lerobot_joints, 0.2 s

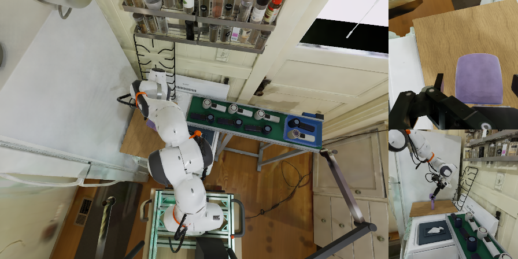R joints 7 27 16 -98 18 99 40, 479 291 170, -52 24 -82, 41 91 0, 86. Camera 132 -7 1152, 31 3 -95, 6 -100 -1
{"j1.pos": 7.2, "j2.pos": 27.5, "j3.pos": 15.6, "j4.pos": -98.1, "j5.pos": 17.8, "j6.pos": 99.3, "j7.pos": 39.5, "grip.pos": 99}

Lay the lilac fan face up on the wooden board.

{"j1.pos": 7.3, "j2.pos": 27.3, "j3.pos": 15.5, "j4.pos": -98.3, "j5.pos": 17.7, "j6.pos": 99.7, "j7.pos": 39.8, "grip.pos": 95}
